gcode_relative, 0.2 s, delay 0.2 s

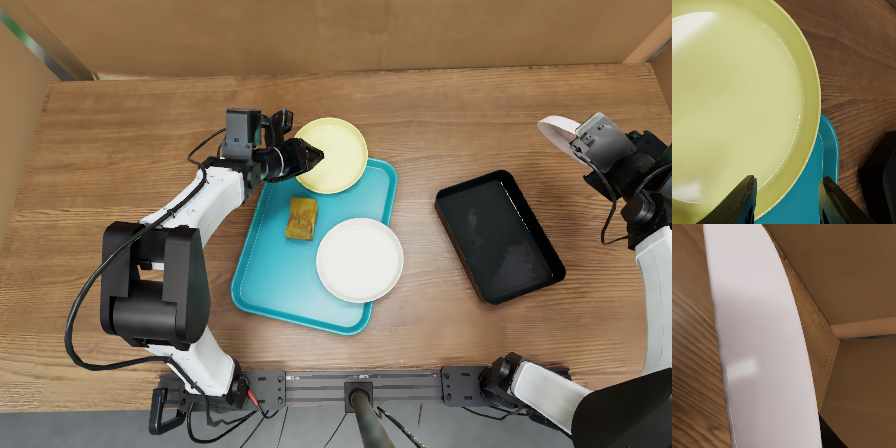R 389 -421 236, 80 -21 -56, 37 -55 75, 14. L 455 91 106, 43 -66 -61, -9 -71 70, 31. Camera 66 36 788, 33 1 -94, -2 -100 -2

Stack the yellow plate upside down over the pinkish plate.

T1 G91 G1 X-8.1 Y-24.5 Z-11.2 A-3.3 B-1.4 C-0.2 S0.0
T2 G91 G1 X-1.7 Y15.2 Z-4.3 A3.5 B4.0 C0.4 S30.9
